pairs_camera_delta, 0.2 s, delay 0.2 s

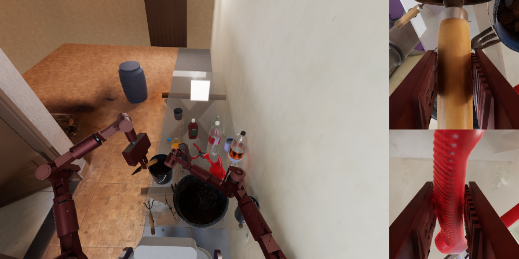R -34 214 1293, 25 29 92, -20 -92 34, 16. L -267 193 958, 19 82 54, 27 -57 77, 20. Camera 1160, 3 -68 -73

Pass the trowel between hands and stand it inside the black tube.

R: position x=+5 y=+26 z=+17 rotation rx=+0.1 ry=+2.7 rz=+3.0 grip=-15 | L: position x=+0 y=+0 z=+0 grip=-12
